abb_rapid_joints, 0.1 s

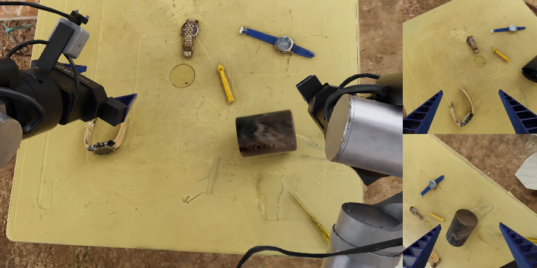R joints -26 -1 -4 -101 -15 99 -49, 405 -128 133, 30 23 -93, -50 -79 -36, 103. L joints 5 8 0 -135 10 87 93, 344 226 170, 57 -7 -82, -14 -99 -1, 103. Camera 208 -144 855, 15 26 -95, 38 -90 -19
T_ROB_R: MoveAbsJ [-25.7,-0.9,-4.5,-101.1,-15.0,98.9,-48.6], vmax, fine, tool0;
T_ROB_R: g_MoveTo 103.4;
T_ROB_L: MoveAbsJ [5.1,8.1,0.4,-135.2,10.3,87.3,92.6], vmax, fine, tool0;
T_ROB_L: g_MoveTo 103.4;

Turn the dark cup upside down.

T_ROB_R: MoveAbsJ [-28.9,-3.0,-4.5,-95.1,-20.6,99.9,-40.4], vmax, fine, tool0;
